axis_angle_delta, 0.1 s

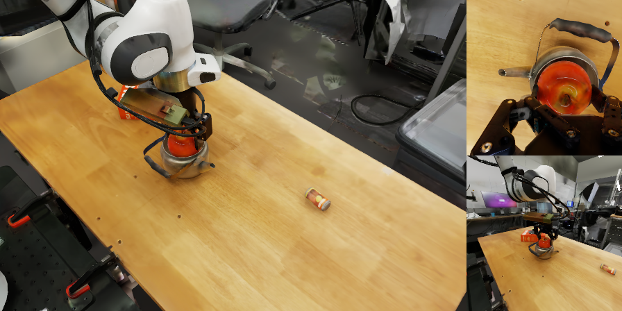R 501 9 82, 0 -2 -100, -25 97 -2, 69. Camera 145 -503 701, 48 48 -74, 71 -71 0

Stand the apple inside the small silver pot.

position: 0.0 0.5 -0.3; rotation: 0.93 0.00 0.38 1.5; gripper: 2.9
